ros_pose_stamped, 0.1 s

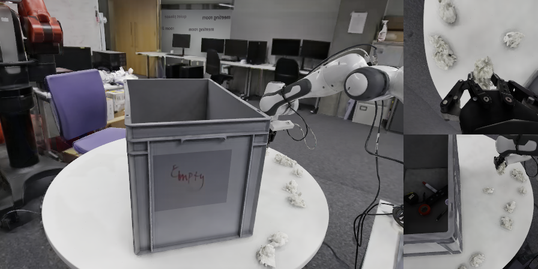R 698 -299 90, 6 2 -100, 36 93 4, 53. Camera 185 886 649, 56 -74 -37, -78 -62 5
pose: {position: {x: 0.6984, y: -0.2986, z: 0.0897}, orientation: {x: 0.185, y: 0.982, z: 0.015, w: 0.028}}
gripper: {position: 0.0527}

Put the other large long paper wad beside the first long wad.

pose: {position: {x: 0.7174, y: -0.3192, z: 0.0667}, orientation: {x: 0.129, y: 0.991, z: -0.002, w: 0.030}}
gripper: {position: 0.0129}
